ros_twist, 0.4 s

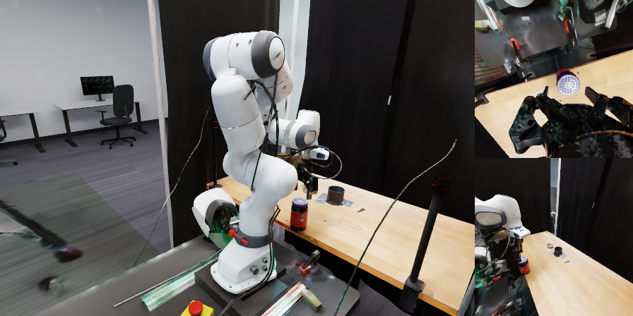R 316 68 166, -1 -1 -100, 24 97 -2, 88. Camera -542 -565 696, 60 73 -34, 77 -63 0

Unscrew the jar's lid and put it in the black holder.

twist: {linear: {x: -0.002, y: 0.000, z: -0.004}, angular: {x: 0.00, y: 0.00, z: 0.00}}
gripper: {position: 0.088}
